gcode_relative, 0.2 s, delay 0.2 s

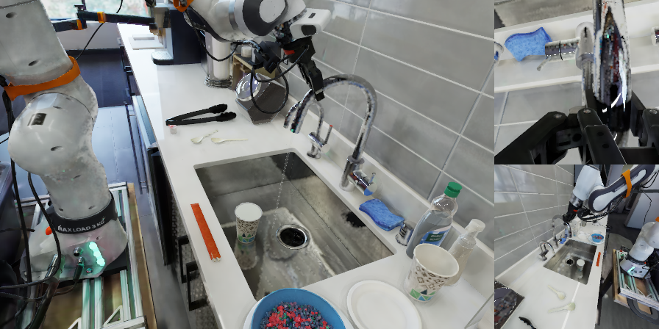R 593 64 329, 49 -10 -87, 20 98 0, 29. Camera 116 -605 631, 33 76 -56, 93 -36 6

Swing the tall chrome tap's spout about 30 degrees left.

G91 G1 X5.1 Y19.3 Z0.1 A0.0 B-0.1 C-6.9 S0.0
